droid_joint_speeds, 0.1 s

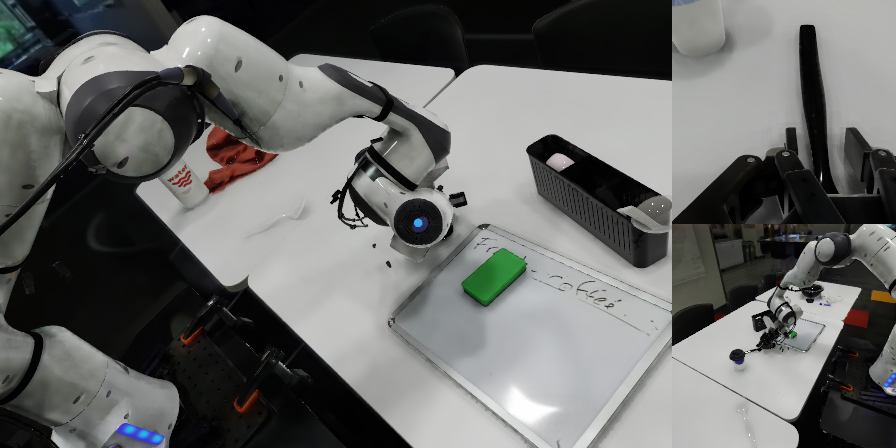R joints -22 59 8 -98 94 144 29, 670 -53 19, 55 54 -64, 70 -71 -1, 40. Camera 211 -624 681, 30 72 -63, 66 -63 -41

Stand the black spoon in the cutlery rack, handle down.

[-0.02, 0.01, 0.03, 0.00, -0.01, 0.02, -0.01, 0.55]
